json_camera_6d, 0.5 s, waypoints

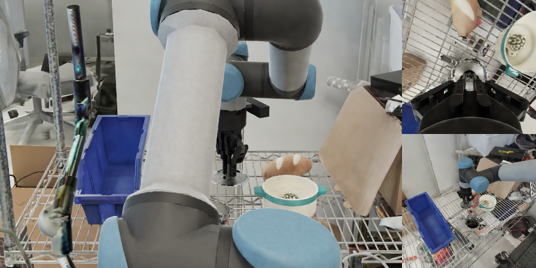R 67 81 1496, 0 94 35, 45 31 -84, 16. Camera 665, 0 -94 -35
{"arm": {"position": [0.067, 0.081, 1.496], "rotation": [0.891, -0.160, 0.425, 0.454, 0.309, -0.836], "gripper": 0.016}}

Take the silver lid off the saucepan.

{"arm": {"position": [0.067, 0.108, 1.506], "rotation": [0.890, -0.162, 0.427, 0.456, 0.312, -0.833], "gripper": 0.000}}
